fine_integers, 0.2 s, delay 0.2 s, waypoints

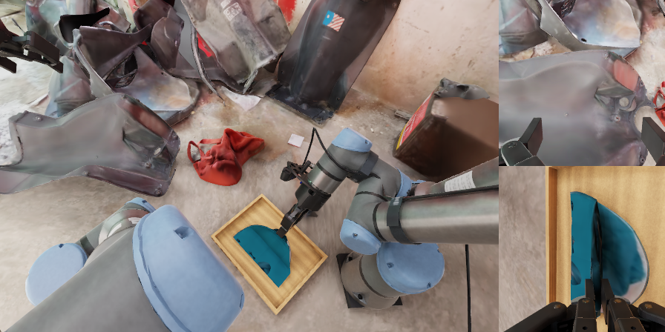R 118 -118 83, -40 49 -77, 54 -56 -63, 9. L 366 405 425, 46 0 -89, -2 -100 0, 87. Camera -109 0 755, 55 -5 -83, -5 -100 2
11822,-11818,8260,-23048,-9053,2769,889,36576,40491,42478,30531,-240,7373,8723

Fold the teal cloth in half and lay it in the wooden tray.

12010,-12182,7987,-23009,-9003,2875,3,36578,40491,42479,30531,-240,7373,8726
